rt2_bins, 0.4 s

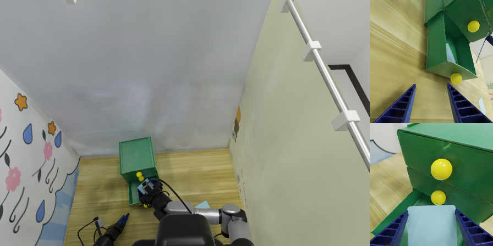R 376 189 137, 64 63 -44, 70 -72 0, 75. L 230 297 51, 82 -36 -44, 12 -65 75, 51. Camera 67 -22 1368, 49 -2 -87, -3 -100 0

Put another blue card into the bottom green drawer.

0 129 130 101 128 129 128 83 128 128 128 128 128 128 126
